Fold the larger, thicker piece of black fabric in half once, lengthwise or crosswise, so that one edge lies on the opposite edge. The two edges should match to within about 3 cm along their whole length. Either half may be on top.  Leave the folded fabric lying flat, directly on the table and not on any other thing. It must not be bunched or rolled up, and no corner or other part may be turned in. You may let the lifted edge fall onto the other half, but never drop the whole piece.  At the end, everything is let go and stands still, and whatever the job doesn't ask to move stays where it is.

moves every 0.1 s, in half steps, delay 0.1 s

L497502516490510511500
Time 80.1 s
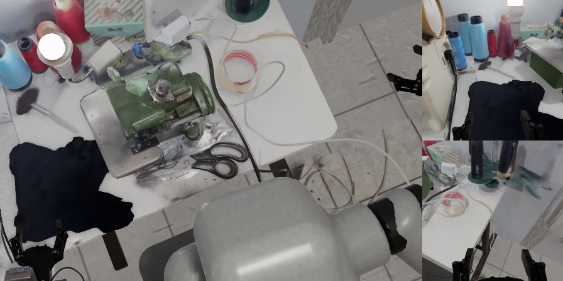C575 R591769360443558558569497572070e625762247 L413800287487526596599501513071e473755168

L494504531482518520500
L493494543481522526495
L493494543481524526495
L493494543481524526494
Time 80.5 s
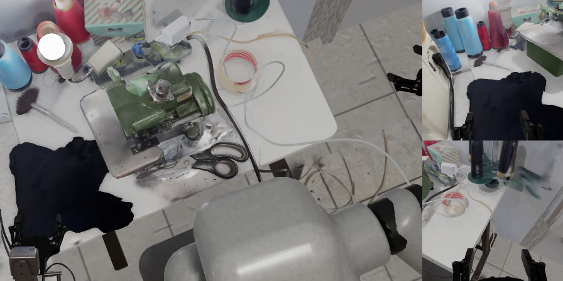C575 R591769360443558558569497572070e625762247 L411802294496541591598519495066e460756168

L493496543481524526500
L494496544481524526500
L494496544478524527500
L494496544478524527495
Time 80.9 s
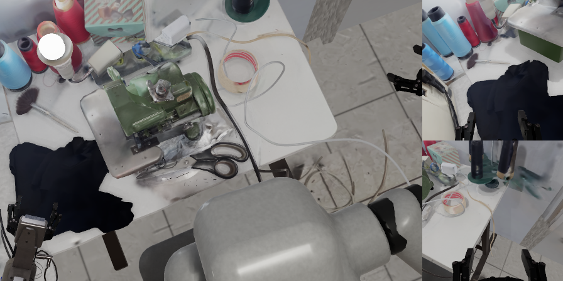C575 R591769360443558558569497572070e625762247 L410803301502555583591534476063e442757172

L494496544481524526495
L493500541481524526494
L494504539479524525500
L493506543478524523495
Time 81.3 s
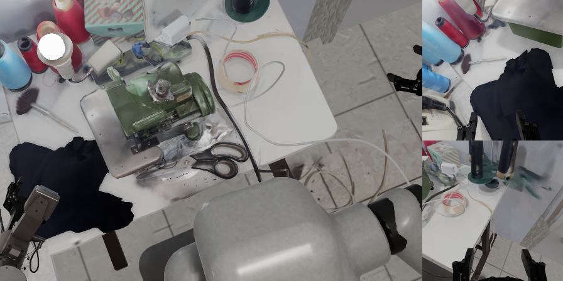C575 R591769360443558558569497572070e625762247 L409804308503566575580543458057e425753179

L492508545478526523500
L491510547477528520495
L490512548476528517500
L487516549473528518495
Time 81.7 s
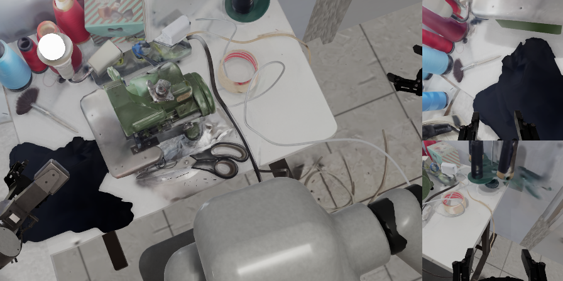C575 R591769360443558558569497572070e625762247 L408807317507578562564543437052e406739196

L485518546473526520500
L480520541474528523494
L477526538471530524500
L487534536471530519494
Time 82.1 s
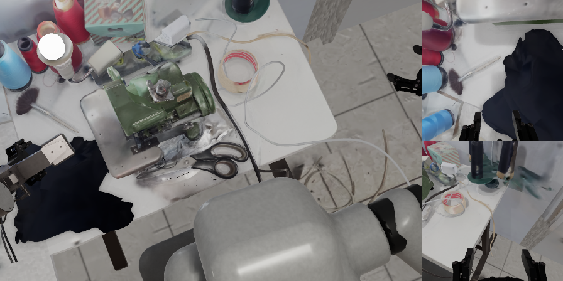C575 R591769360443558558569497572070e625762247 L405809326507589546546538419045e394712223

L492534536472528517500e505480614
L494536531476524513500e504508588
L499534526483518507500
L497530516487514505500
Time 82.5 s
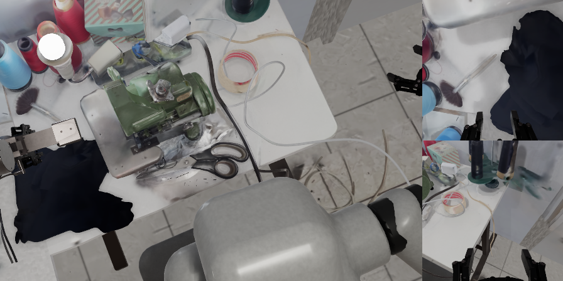C575 R591769360443558558569497572070e625762247 L404815333505595530528527408042e394707243

L498526513489512504500
L500524509493510501500
L505520504494508499500
L501518503494506499500
